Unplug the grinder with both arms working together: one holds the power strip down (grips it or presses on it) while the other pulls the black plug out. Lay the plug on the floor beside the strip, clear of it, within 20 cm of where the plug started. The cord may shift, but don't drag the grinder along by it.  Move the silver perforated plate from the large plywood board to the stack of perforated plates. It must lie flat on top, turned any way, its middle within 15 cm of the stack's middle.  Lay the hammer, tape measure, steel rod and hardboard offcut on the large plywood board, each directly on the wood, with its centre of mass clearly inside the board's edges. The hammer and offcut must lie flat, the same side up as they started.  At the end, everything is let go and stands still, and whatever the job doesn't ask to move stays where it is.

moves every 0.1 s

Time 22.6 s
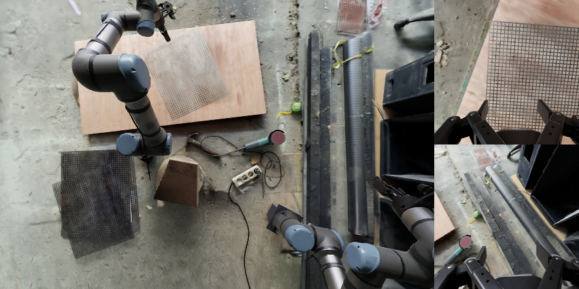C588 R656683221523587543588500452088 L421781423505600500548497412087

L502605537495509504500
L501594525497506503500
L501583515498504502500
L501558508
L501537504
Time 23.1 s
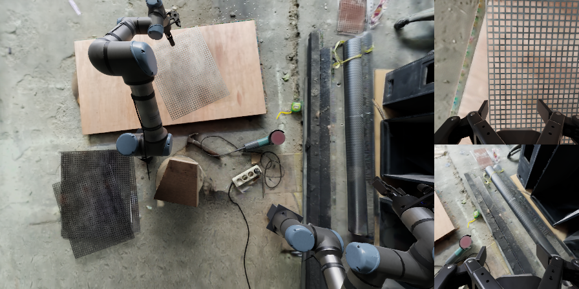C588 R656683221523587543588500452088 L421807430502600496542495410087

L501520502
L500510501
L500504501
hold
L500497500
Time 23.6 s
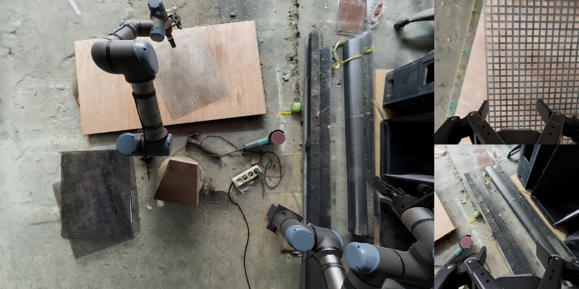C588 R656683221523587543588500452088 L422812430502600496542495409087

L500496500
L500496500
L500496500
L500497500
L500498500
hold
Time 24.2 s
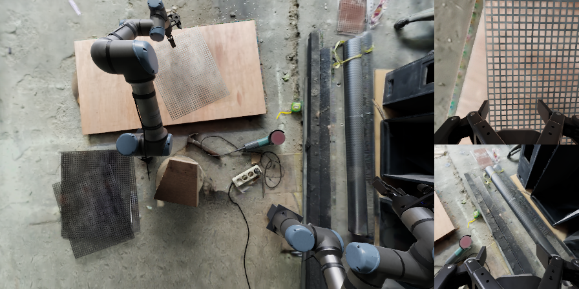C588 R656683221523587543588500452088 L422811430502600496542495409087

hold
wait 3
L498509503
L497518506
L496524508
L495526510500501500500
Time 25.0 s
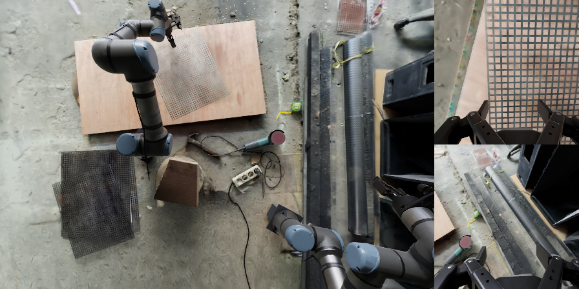C588 R656683221523587543588500452088 L421814431502600496542495409087

L496524508
L497521506
L498519504
L499517503
L499513502
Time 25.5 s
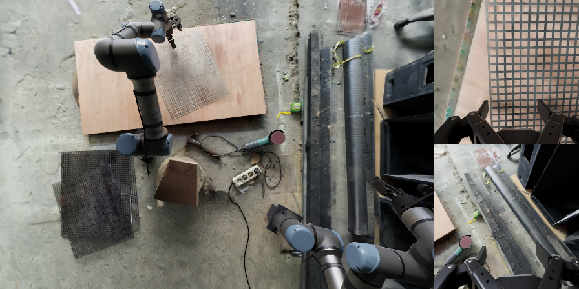C588 R656683221523587543588500452088 L421820433502600496541495409087

L499509502
L499505501
L499503501
L499502501
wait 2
L499502501
L500501500
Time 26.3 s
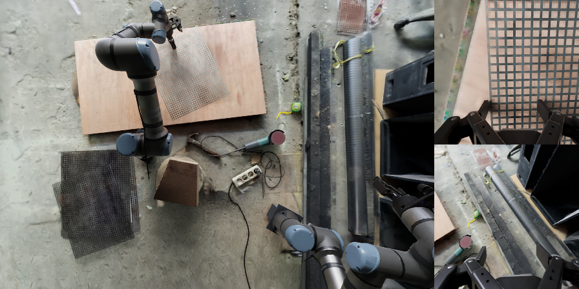C588 R656683221523587543588500452088 L420822433502600496541495409087

hold
hold
hold
L500501500
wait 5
L500500499
L500499499
L502499496
L503499493
L506499487
L508499482
L510499479
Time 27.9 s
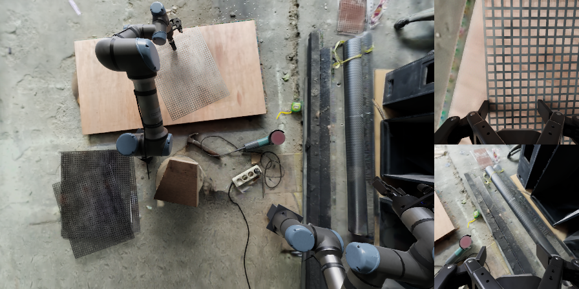C588 R656683221523587543588500452088 L421822431502600496541496409087

L511499477
L512499476
L512499475
L512499475
L512499475
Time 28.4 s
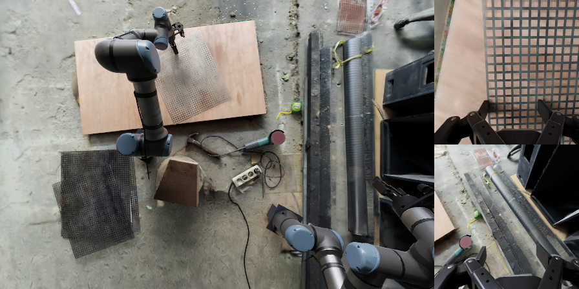C588 R656683221523587543588500452088 L424822424502600496541496409087

L512500474
L512500474
L513500474
L513499474
L513499474
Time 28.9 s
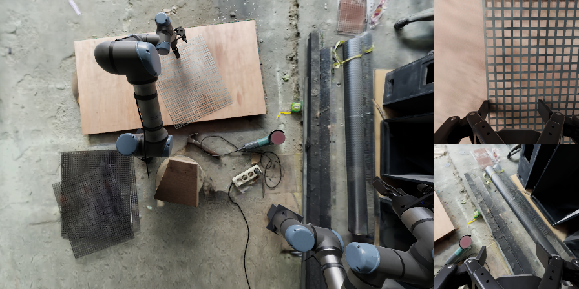C588 R656683221523587543588500452088 L427822418502600496541496409087

L500500500
L500500500
L498500504
L498500505
L498500503
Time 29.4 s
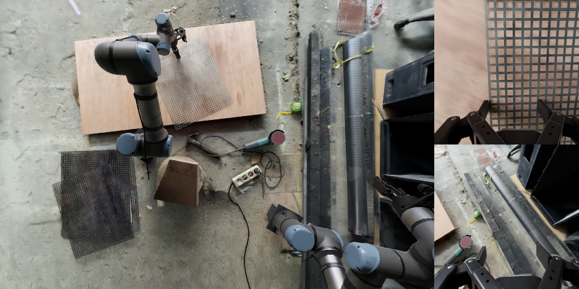C588 R656683221523587543588500452088 L427822417502600496541496409087

L499500501
L500499500
L502499497
L503499494
L505500488
L507500483
L510500480
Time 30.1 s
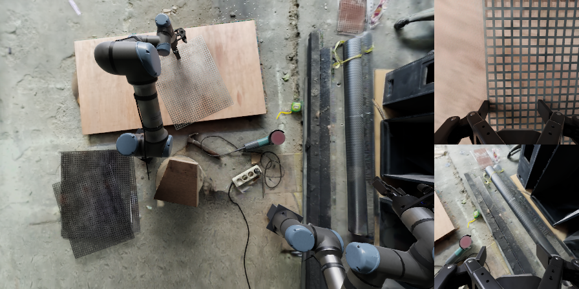C588 R656683221523587543588500452088 L428822416502600496541496409087

L511500478
L512500477
L512500476
L512500475
L512500475
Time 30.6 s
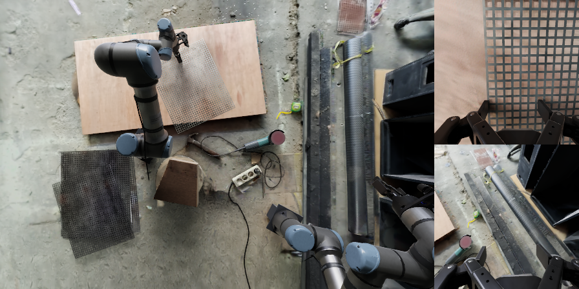C588 R656683221523587543588500452088 L431822409502600496541496409087

L512500475
L512500475
L512500475
L512500475
L512500475
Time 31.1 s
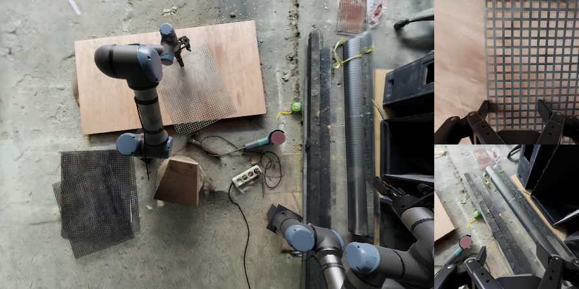C588 R656683221523587543588500452088 L434822403502600496541496409087

L511500475
L500500500
L500500500
L497500508
L497500508
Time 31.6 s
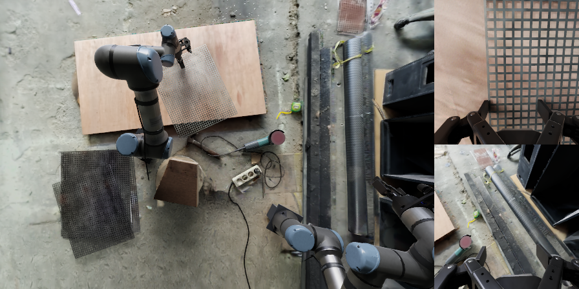C588 R656683221523587543588500452088 L434822401502600496541496409087

L497500506
L500500500
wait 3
L500484500
L500468500
L509454481504500502500
L517446463508500504500
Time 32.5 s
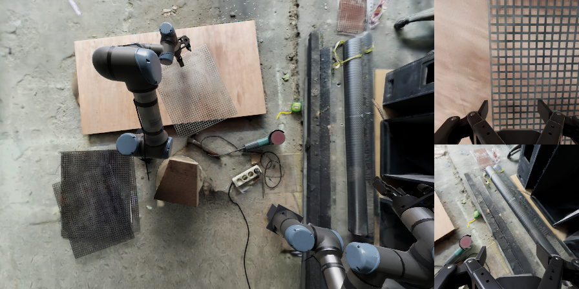C588 R656683221523587543588500452088 L435816401501600496541496409087

L529454436513500506500
L538464417517500508500
L543474403520500508500
L546480396521500509500
L547483392522500509500
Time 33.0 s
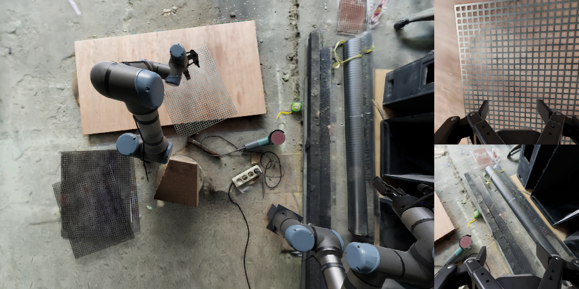C588 R656683221523587543588500452088 L446806376493599513541515410087

L547485390522500509500
L548485389522500509500
L547485389522500509500
L548485389522500509500
L547485390522500509500
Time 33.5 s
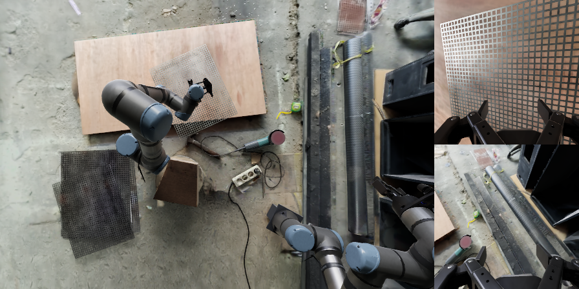C588 R656683221523587543588500452088 L461802343483592534538538416087

L548485390522500509500
L548485390523500509500
L548486389523501509500
L548487389523501509500
L544505400520501508500
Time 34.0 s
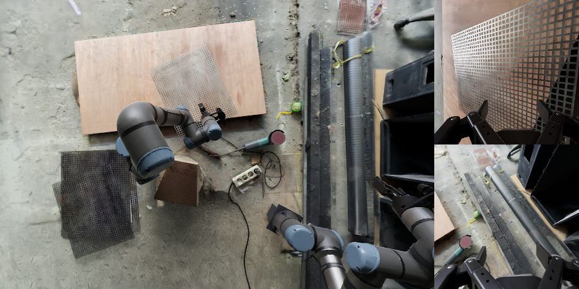C588 R656683221523587543588500452088 L476799310474580554533559427087

L539523411518501507500
L528536436513501505500
L518545458509501503500
L510536476506501501500
L505525488503500500500
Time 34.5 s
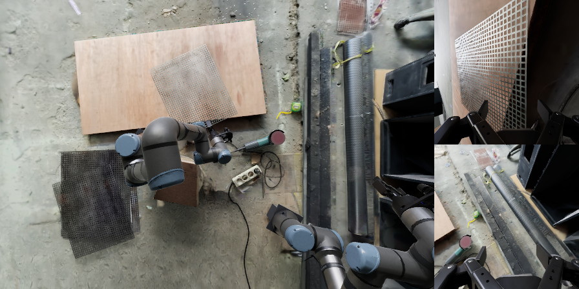C588 R656683221523587543588500452088 L483808292471571564529570435087

L503514494
L502507497
L501503499
hold
hold
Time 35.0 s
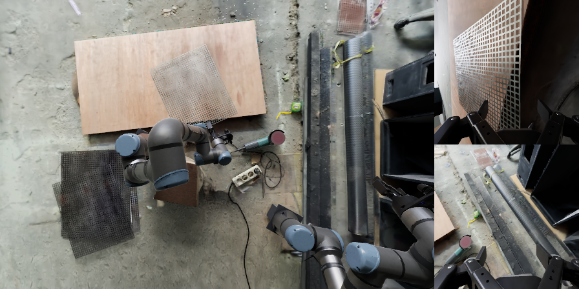C588 R656683221523587543588500452088 L484811291471571564529571435087

hold
hold
hold
L497508508500501500475
L494516517500501500475
L491523524500501501475
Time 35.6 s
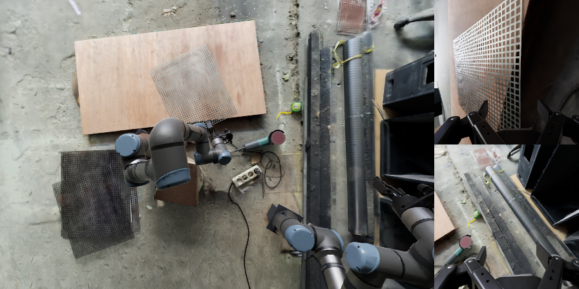C588 R656683221523587543588500452088 L484812292472571565529571435082

L488527527
L487529528500501501486
L487529527
L490522520
L492515514
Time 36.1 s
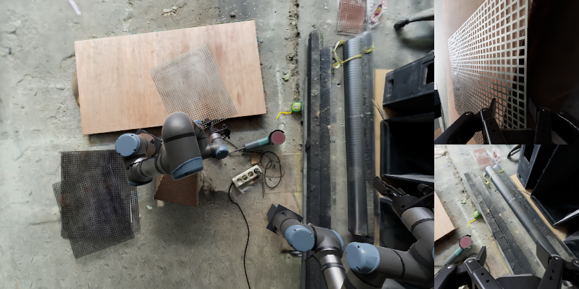C588 R656683221523587543588500452088 L481820300472571565528571435062

L495509508500500500460
L497505504500500500460
L498502502500500500460
L498501501
L498501500500500501460
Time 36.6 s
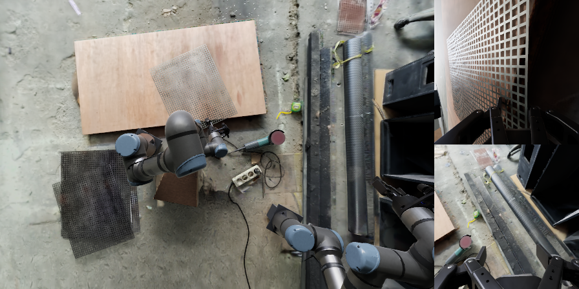C588 R656683221523587543588500452088 L480822302472571565529571435040

L499500500500500501460
L499500500500500500460
L499500500500499500460
hold
hold
hold
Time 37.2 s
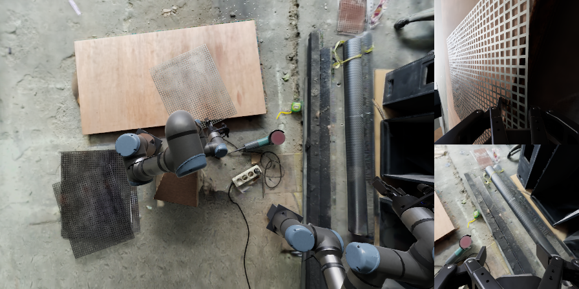C588 R656683221523587543588500452088 L480822302471570565529571436040

hold
hold
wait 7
L502486499
L502473499
L501452501
